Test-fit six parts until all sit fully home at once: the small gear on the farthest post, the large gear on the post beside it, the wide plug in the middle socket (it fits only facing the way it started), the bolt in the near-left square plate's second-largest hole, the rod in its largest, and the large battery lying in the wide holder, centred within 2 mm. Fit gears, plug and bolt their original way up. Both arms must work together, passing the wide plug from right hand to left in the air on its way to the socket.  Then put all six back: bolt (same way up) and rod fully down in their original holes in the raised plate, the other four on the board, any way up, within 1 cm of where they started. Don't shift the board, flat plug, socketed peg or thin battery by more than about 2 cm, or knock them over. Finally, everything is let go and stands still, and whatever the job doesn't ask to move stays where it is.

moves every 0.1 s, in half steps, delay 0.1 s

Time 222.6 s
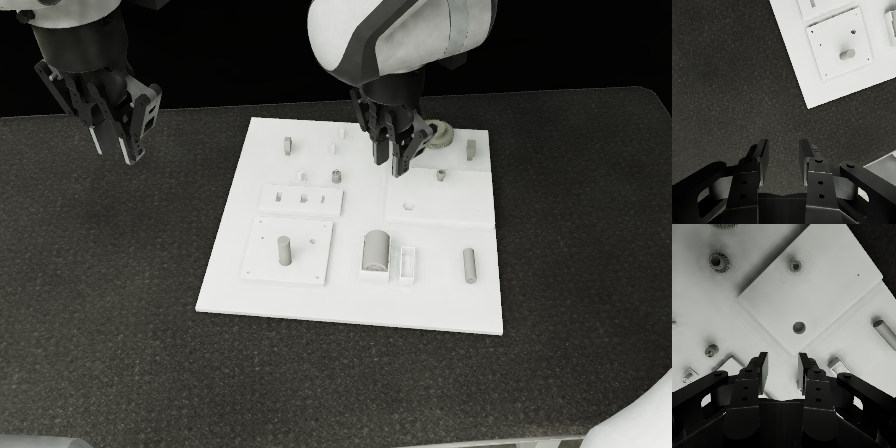C547 R521655418503600496565495424028e558525331 L449617384500600500590500456027e450513272

R426504442504504504500
R426504442504504504500
R424504442504504504500
R424504442506504504500
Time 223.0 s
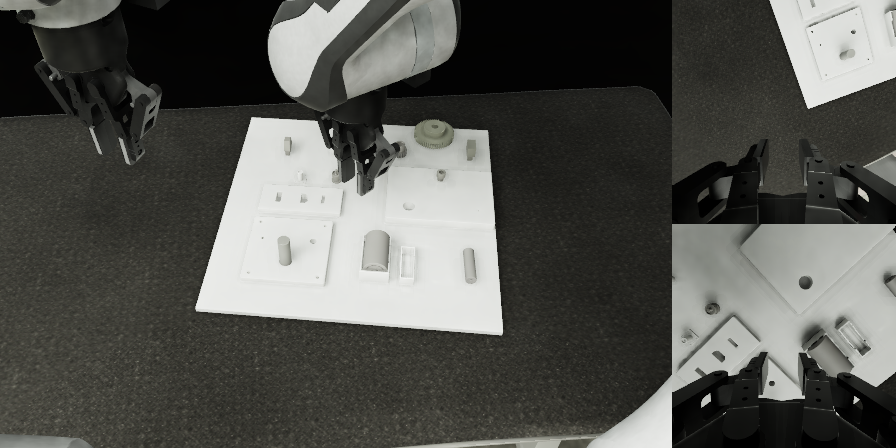C547 R509655410502600497565496424028e555524328 L449617384500600500590500456027e450513272

R426504444506504504500
R430504446504504502505
R440504453504504502505
R449504462
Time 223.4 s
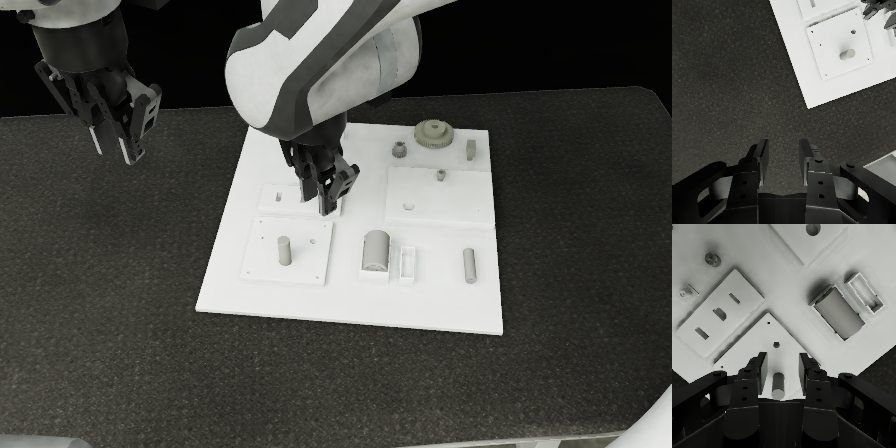C547 R497655401502600497564497424031e552523326 L449617384500600500590500456027e450513272

R458504469
R468506475
R477512482
R485518487
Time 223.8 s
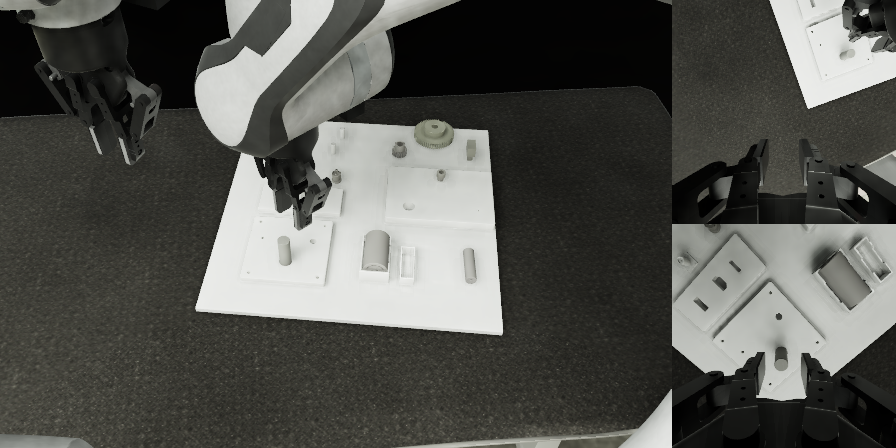C547 R490655396501600497564497423033e550523324 L449617384500600500590500456027e450513272

R489522491
R491526493
R490528495
R488530497
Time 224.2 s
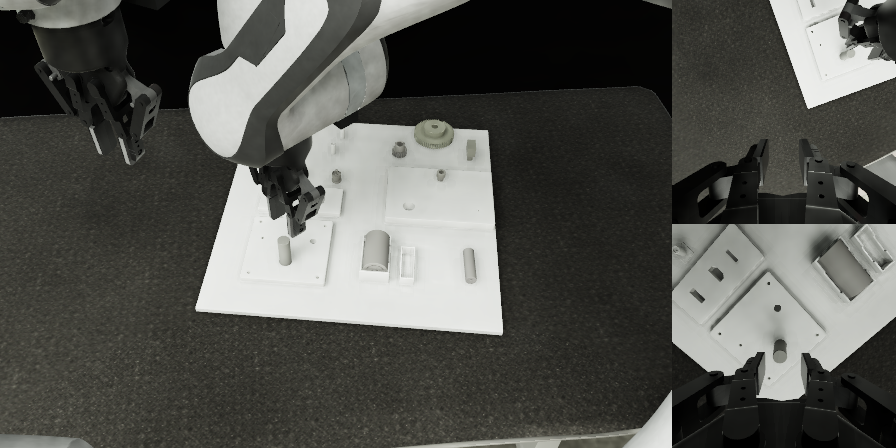C547 R489656394501600497563497423033e550523324 L449617384500600500590500456027e450513272

R488530499
R490526501
R494522504
R496518504
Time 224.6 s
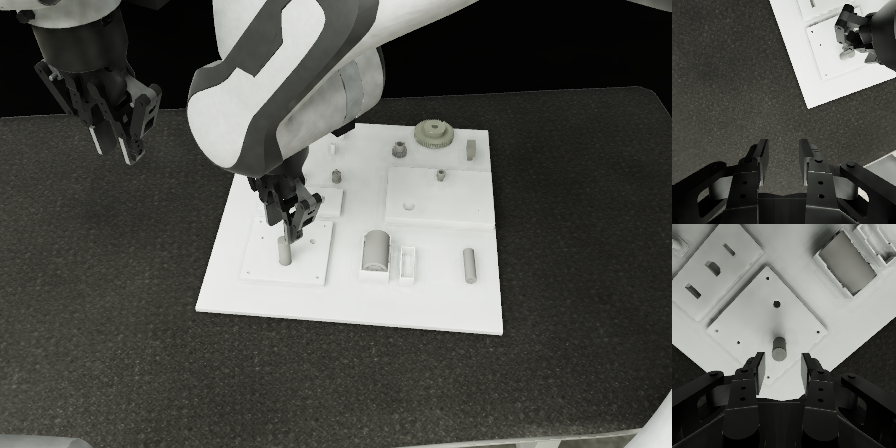C547 R488658393501600497563497423033e549524325 L449617384500600500590500456027e450513272

R496516506
R496514504
R498512502
R500506500
